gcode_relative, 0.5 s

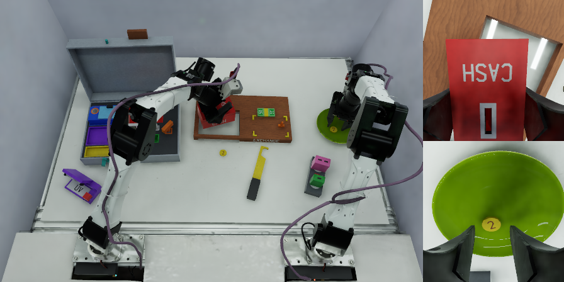R 439 -442 31, 18 -7 -98, -34 -94 0, 44. L 468 -8 61, 19 -59 -79, -95 -31 0, 72. Camera -166 6 976, 49 0 -87, 1 -100 0

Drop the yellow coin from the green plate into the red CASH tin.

T1 G91 G1 X-0.5 Y0.5 Z-2.9 A0.0 B0.0 C0.0 S43.6
T2 G91 G1 X0.0 Y0.0 Z0.0 A0.0 B0.0 C0.0 S58.8
